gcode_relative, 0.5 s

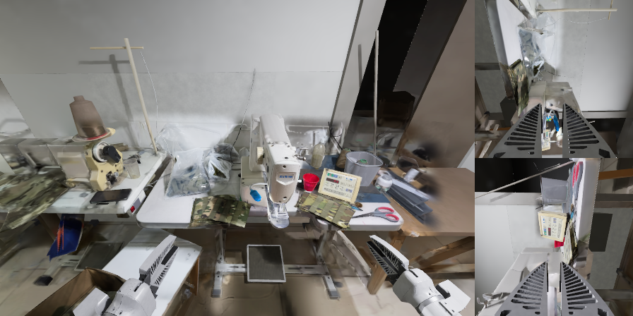R 454 -421 79, 98 20 -1, 0 0 -100, 22. L 373 211 174, 95 -30 0, 0 0 100, 38. Base. Camera 42 23 646, 86 1 -50, 1 -100 -1

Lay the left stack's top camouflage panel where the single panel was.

T1 G91 G1 X-0.6 Y1.0 Z0.0 A0.1 B0.2 C0.1 S23.6
T2 G91 G1 X6.5 Y-8.4 Z-16.6 A-2.2 B0.9 C0.7 S40.0
